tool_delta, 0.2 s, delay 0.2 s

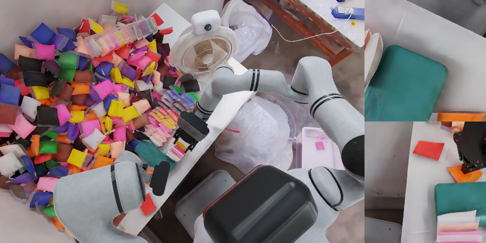R -1 801 124, -35 82 -45, -78 0 62, 48. L -143 834 11, 0 100 0, -25 0 -97, 0. Camera 849, 0 97 26, 100 0 0

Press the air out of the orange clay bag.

R502498505501500499517 L501500504500500500500
